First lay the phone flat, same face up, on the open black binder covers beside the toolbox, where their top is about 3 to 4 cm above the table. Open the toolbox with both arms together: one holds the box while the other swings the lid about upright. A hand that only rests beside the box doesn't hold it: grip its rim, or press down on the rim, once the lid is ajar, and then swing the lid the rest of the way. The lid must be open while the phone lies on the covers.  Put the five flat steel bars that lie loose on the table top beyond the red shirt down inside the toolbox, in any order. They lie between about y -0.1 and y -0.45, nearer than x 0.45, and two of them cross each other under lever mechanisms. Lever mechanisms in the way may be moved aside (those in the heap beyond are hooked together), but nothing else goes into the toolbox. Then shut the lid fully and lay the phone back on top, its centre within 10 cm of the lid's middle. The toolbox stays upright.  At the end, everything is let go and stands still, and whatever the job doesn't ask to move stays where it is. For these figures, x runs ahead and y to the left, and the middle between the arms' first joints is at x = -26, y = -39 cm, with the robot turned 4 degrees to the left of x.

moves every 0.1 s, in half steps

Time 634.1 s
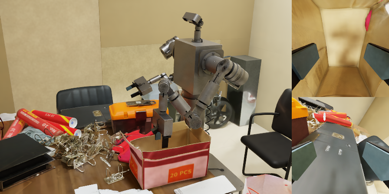C520 R469690795413538470457469585082e588665846 L521687595498600499466500594083e563662606

R497500501498502499500e496502499
R487504500495504496500e485512499
R475504497488508493500e472520494
R465502496480512490500e459530491
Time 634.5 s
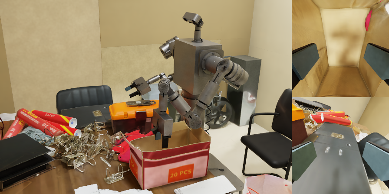C520 R466690795412539471460476588082e586667845 L521687595498600499466500594083e563662606

R459504491475514486500e447534489
R454504481470514483500e433540484
R451504471467512479500e424542480
R451502458466510477500e412540478
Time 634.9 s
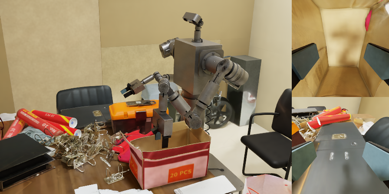C520 R456692790416546471471507595082e571676840 L521687595498600499466500594083e563662606

R456498447465508474500e402536476
R462492437466504472500e396530474
R470486425469500469500e389524472
R481480420473494469500e386514468
